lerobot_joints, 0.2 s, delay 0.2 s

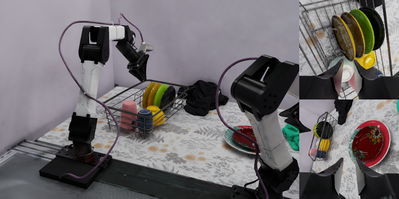R joints -46 62 34 -21 -70 4, 253 -338 181, 83 49 -26, 15 -65 -75, 26. L joints 5 118 112 -62 33 19, 454 265 179, 37 -51 -77, -41 -84 36, 22. Camera -684 -224 579, 86 35 -38, 37 -93 0
{"right_j1.pos": -46.4, "right_j2.pos": 61.8, "right_j3.pos": 34.4, "right_j4.pos": -21.2, "right_j5.pos": -69.9, "right_j6.pos": 4.3, "right_grip.pos": 29, "left_j1.pos": 5.1, "left_j2.pos": 117.9, "left_j3.pos": 112.4, "left_j4.pos": -62.2, "left_j5.pos": 32.9, "left_j6.pos": 18.7, "left_grip.pos": 25}

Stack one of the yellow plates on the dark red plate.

{"right_j1.pos": -46.4, "right_j2.pos": 61.8, "right_j3.pos": 34.4, "right_j4.pos": -21.2, "right_j5.pos": -69.9, "right_j6.pos": 4.3, "right_grip.pos": 29, "left_j1.pos": 5.4, "left_j2.pos": 119.1, "left_j3.pos": 112.0, "left_j4.pos": -67.1, "left_j5.pos": 36.2, "left_j6.pos": 17.4, "left_grip.pos": 24}
